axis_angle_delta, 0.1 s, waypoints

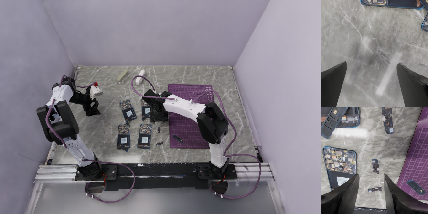R 266 -7 65, 26 5 -96, 7 -100 -3, 42. L 349 341 92, 28 -63 -72, -91 -41 1, 86. Camera -181 10 954, 52 -3 -85, -1 -100 3

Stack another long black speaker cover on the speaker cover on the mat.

right position: 4.5 5.8 0.1; rotation: -0.05 -0.01 -1.00 37.5; gripper: 4.2
left position: 0.0 0.0 -0.1; rotation: 0.60 0.80 0.01 0.7
